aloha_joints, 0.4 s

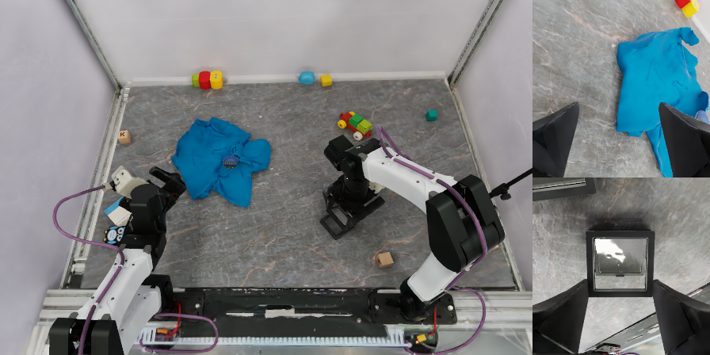R joints 30 95 64 -61 4 85, 224 -145 57, 1 -8 -100, -81 -58 4, 68. L joints -3 47 13 11 -18 -42, 289 320 99, 88 27 -38, 45 -73 52, 85. Camera -168 11 945, 50 4 -87, 1 -100 -4
[-0.047, 0.818, 0.223, 0.190, -0.312, -0.727, 1.00, 0.525, 1.658, 1.123, -1.069, 0.076, 1.482, 0.80]

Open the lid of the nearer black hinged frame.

[-0.047, 0.818, 0.223, 0.190, -0.312, -0.727, 1.00, 0.289, 1.761, 1.217, -1.154, -0.289, 1.193, 0.66]
